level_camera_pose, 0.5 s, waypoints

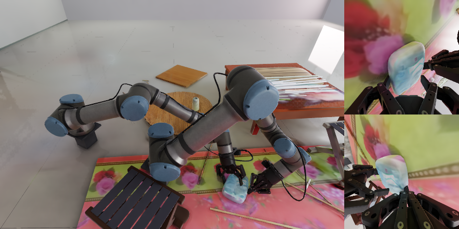R 386 882 527, -69 71 -17, 70 58 -43, 0. L 315 880 564, 23 78 -58, 72 -53 -44, 88. Camera 908, 0 60 80, 100 0 0
R596721382431571483570558457000 L579720391523578442572447456088

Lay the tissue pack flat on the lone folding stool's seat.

R596720382431570483569558457000 L578713392534568435563432462087
